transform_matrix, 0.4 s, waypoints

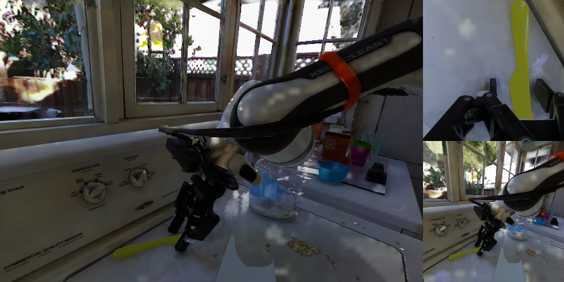R 661 517 14, 8 48 -88, 98 -17 -1, 51. Camera 347 679 313, 78 -57 -26, -57 -82 7
matrix: 0.157 0.985 0.075 0.661 0.861 -0.173 0.478 0.517 0.484 -0.010 -0.875 0.014; gripper: 0.051

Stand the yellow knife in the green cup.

matrix: 0.131 0.989 0.074 0.665 0.856 -0.151 0.494 0.522 0.500 -0.002 -0.866 0.007; gripper: 0.011
